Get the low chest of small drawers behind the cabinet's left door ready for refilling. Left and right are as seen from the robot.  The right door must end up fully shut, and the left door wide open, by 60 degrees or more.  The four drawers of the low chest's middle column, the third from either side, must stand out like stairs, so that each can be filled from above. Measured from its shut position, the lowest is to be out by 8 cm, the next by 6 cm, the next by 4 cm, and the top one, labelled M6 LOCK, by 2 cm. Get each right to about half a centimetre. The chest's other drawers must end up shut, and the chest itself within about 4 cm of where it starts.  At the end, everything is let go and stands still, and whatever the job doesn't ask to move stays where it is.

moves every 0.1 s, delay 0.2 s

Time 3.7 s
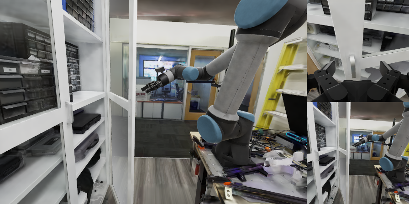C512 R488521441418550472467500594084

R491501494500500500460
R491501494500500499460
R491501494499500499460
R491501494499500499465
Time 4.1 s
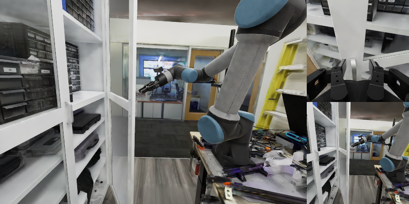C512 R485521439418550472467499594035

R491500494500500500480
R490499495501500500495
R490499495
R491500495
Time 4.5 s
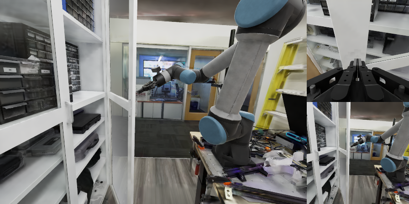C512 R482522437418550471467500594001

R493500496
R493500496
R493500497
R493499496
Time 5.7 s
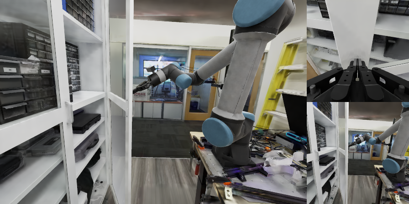C512 R473521431418550473469500595001

R486500493500502500499
R485499492
R486499494500502500499
R486499494
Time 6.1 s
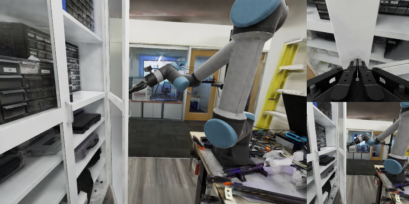C512 R469522429417550475471500596001

R485499494500503500499
R484499493
R486499494
R486499495500502500499
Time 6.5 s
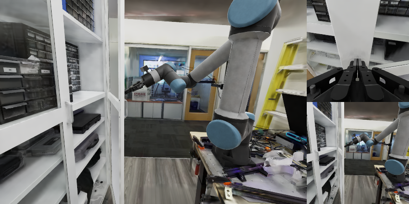C512 R464522426416550477474500596001

R485499495
R483499494500503500499
R486499495
R486498495501502500499
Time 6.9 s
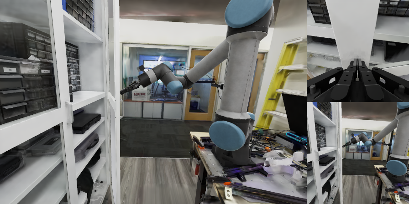C512 R459522424416550479476500597001

R485498495
R483498494500502500499
R485499495
R485499495500503500499
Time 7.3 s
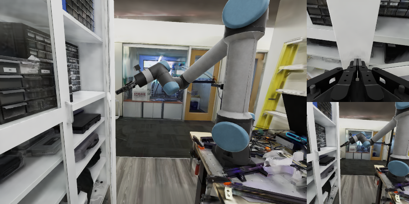C512 R455522422416550481478500598001

R484499496
R483499495500503500499
R485499496
R485499495
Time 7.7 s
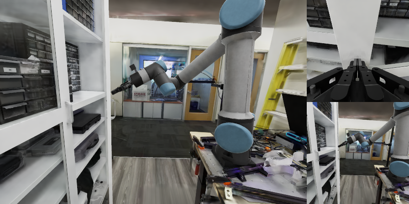C512 R449522420415550483481500598001

R484499496501502500499
R483499495
R485498496500502501499
R484498496500502501499
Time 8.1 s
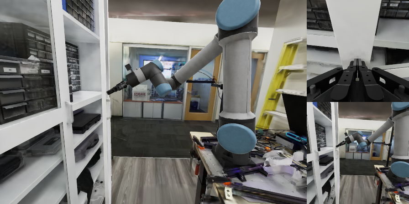C512 R444522418415550485483500599001

R484499497
R482499496500502500499
R485499497
R484498496500502500499
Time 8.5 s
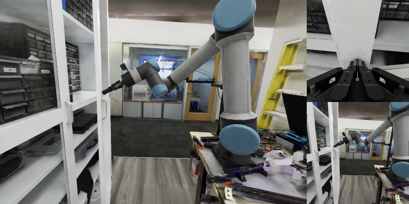C512 R439522416414550487485500599001

R484499497
R482499496501503500499
R484499497
R484499497500503500499
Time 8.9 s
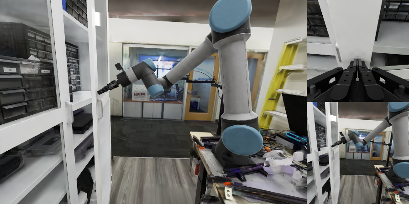C512 R433522415414550489487500599001

R484499498
R483499497
R484499498500502500499
R485499498
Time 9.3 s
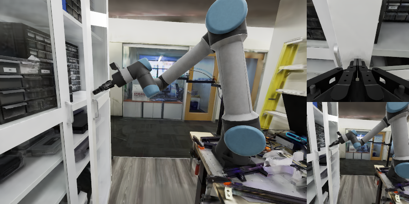C512 R428522414414550491490500599001

R487499498
R488499498500501501499
R489499499
R489500499500502500499
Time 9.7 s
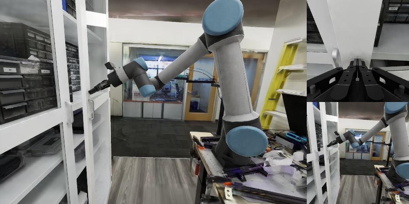C512 R423522413414550493492500600001

R490499499
R492500499
R493499500
R494500500
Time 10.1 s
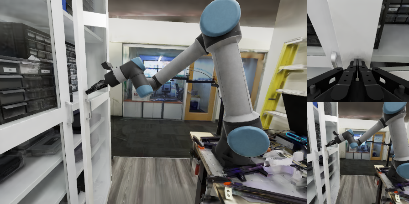C512 R420522412414550494493500600001

R493499500500501500499
R494500499
R494499499
R495499499
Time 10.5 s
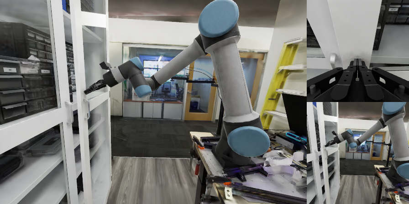C512 R419522412414550494494500600001

R494499500
R495499500500501501499
R495500500
R496500500
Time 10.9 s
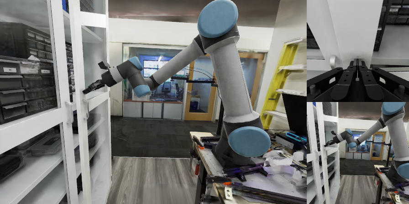C512 R417522412414550495494500600001

R496500500
R496499500
R496499500
R495500500500501500499
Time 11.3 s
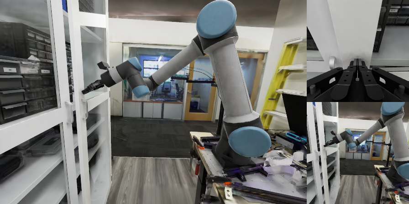C512 R416522412413550495495500600001

R495500500
R495500499
R496499500
R497499500
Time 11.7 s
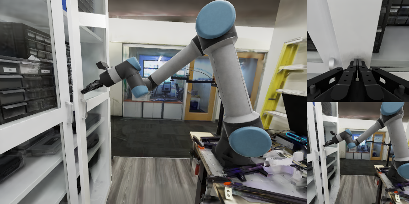C512 R415522412413550496496500600001

R497499500
hold
hold
hold
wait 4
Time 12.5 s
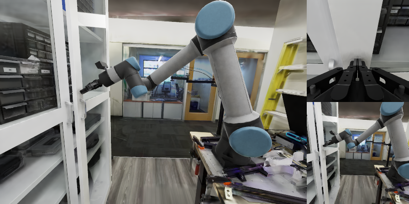C512 R414521412413550496496500600001

hold
R498500500500502500499
R495500500500503500499
R493500500
R492500500
R492500500
R492500500
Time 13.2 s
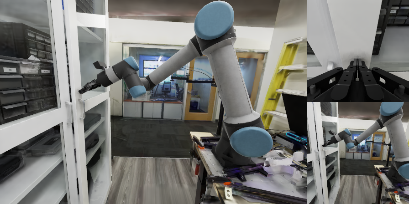C512 R412521412413550498498500600001

R493500500
R493500500
R494500500
R494500500
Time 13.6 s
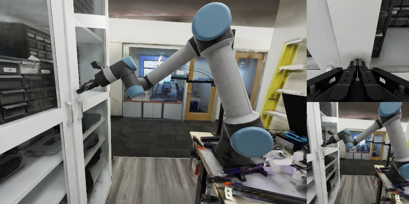C512 R409521412413550498498500600001

R496500500
R497500500
R505500500
R512500501
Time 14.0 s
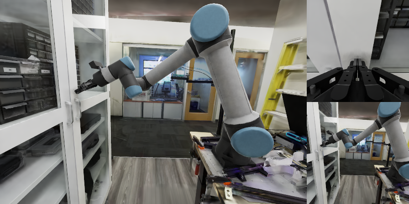C512 R408521412413550498498500600001

R517500500500500500527
R516500499501500501527
R513503494501500502527
R511505491500500503515
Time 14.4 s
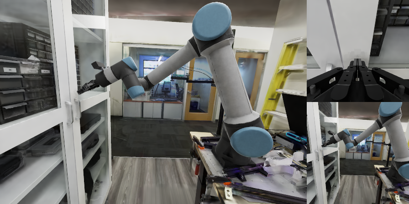C512 R411522412413550498498501600007

R509506489500500503500
R508508488500500503500
R506510487500500503500
R505511487500500503500
